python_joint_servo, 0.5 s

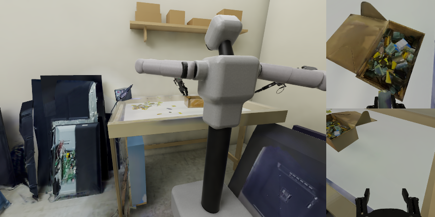R joints -75 47 84 -97 47 18 72, 257 -531 146, 71 39 -58, 48 -88 0, 70. L joints -96 46 94 -101 -71 56 -30, 444 41 116, 14 -48 -86, -95 -32 3, 29. Camera -667 509 314, 94 -22 -27, -23 -97 0
right.servo_j([-1.313, 0.822, 1.461, -1.685, 0.819, 0.317, 1.252])
right.gripper.move(0.070)
left.servo_j([-1.684, 0.796, 1.639, -1.763, -1.245, 0.978, -0.527])
left.gripper.move(0.029)

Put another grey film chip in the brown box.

left.servo_j([-1.662, 0.389, 1.699, -1.489, -1.300, 0.909, -0.436])
left.gripper.move(0.000)
